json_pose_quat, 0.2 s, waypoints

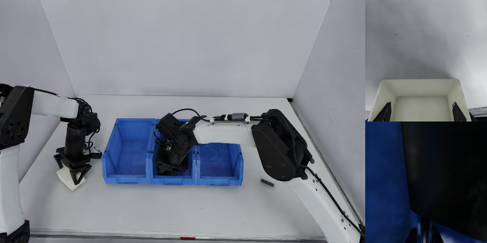R 294 72 22, -3 46 -89, 0 -89 -46, 17. L 274 385 29, -35 26 -90, -60 -80 0, 70. Camera -179 -6 675, 76 1 -66, 2 -100 0
{"right": {"position": [0.294, 0.072, 0.022], "rotation": [0.235, -0.972, -0.003, 0.017], "gripper": 0.017}, "left": {"position": [0.274, 0.385, 0.029], "rotation": [0.071, -0.925, 0.307, 0.214], "gripper": 0.070}}

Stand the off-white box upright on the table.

{"right": {"position": [0.293, 0.064, 0.058], "rotation": [0.233, -0.972, -0.002, 0.015]}, "left": {"rotation": [0.072, -0.925, 0.307, 0.214], "gripper": 0.065}}
